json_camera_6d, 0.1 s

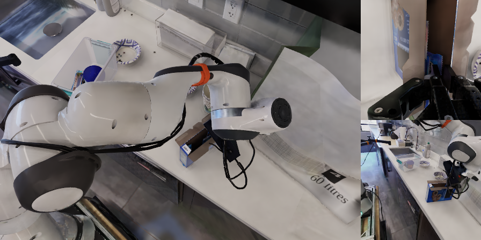R 124 18 898, -30 10 95, -56 -82 -9, 14. Camera 949, 1 -45 -89
{"arm": {"position": [0.124, 0.018, 0.898], "rotation": [-0.770, 0.559, -0.308, -0.561, -0.823, -0.090], "gripper": 0.014}}

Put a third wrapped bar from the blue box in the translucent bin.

{"arm": {"position": [0.121, 0.022, 0.905], "rotation": [-0.775, 0.558, -0.297, -0.565, -0.822, -0.070], "gripper": 0.019}}
